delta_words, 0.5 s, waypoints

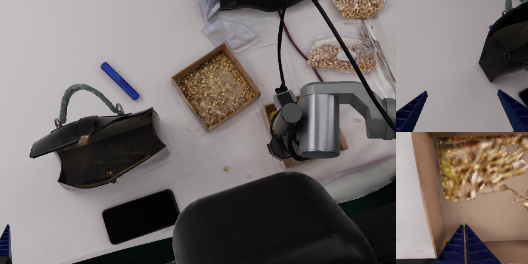R 212 1082 136, -1 100 0, 95 1 32, 5. L -401 898 -29, 8 59 81, 100 -2 -9, 103. Camera 1096, 0 99 16, 100 0 0

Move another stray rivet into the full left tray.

R right 3 up 27 tipaway 0 close 5
